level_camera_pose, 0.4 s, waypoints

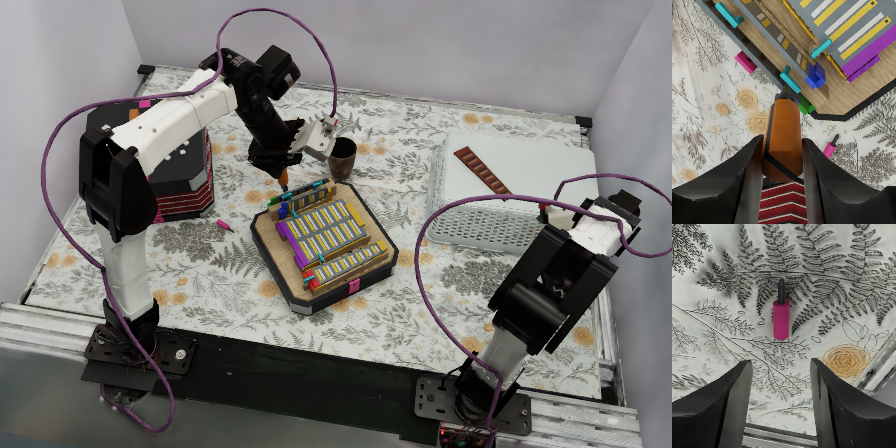R 419 918 479, -3 98 21, 99 0 15, 33. L -98 797 682, 39 92 -1, -26 10 -96, 20. Camera 988, 1 82 57, 100 -1 0
R605729370497598521599500515033 L475699421539592499474510404020

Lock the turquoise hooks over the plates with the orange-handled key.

R605729370497598521599500515034 L477700421542591497474509404000
